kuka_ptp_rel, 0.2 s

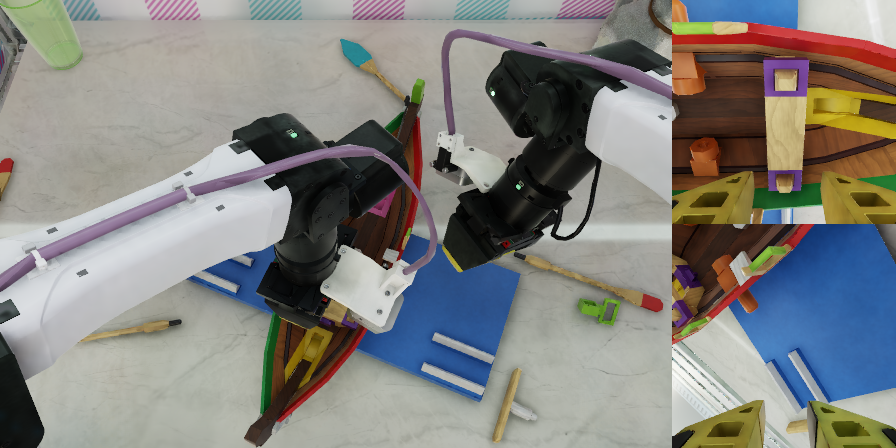R joints 21 104 85 -75 -25 -11, 271 -123 137, -22 38 -90, 48 -76 -44, 21. L joints -48 108 89 -72 0 65, 238 46 116, -1 1 -100, -92 40 2, 34. Camera 12 2 714, 46 3 -89, 1 -100 -2

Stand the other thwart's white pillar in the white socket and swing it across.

R: PTP_REL {A1 -0.91, A2 -6.56, A3 -11.18, A4 4.10, A5 2.54, A6 12.38}
R: GRIP(20.6)
L: PTP_REL {A1 0.03, A2 0.10, A3 -0.06, A4 0.16, A5 0.00, A6 0.03}
L: GRIP(34.1)
